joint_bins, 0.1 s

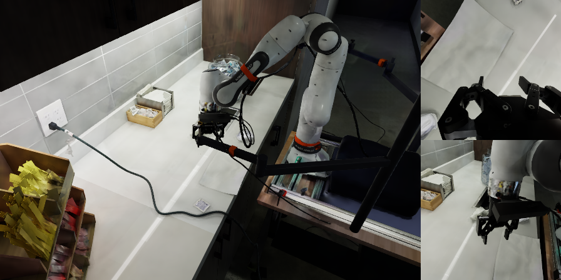R joints 17 -3 15 -141 24 139 64, 384 294 91, -11 26 -96, 78 62 8, 80. Camera -102 1189 928, 37 -70 -62, -88 -48 2

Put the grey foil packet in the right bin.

130 129 131 128 132 131 137 233
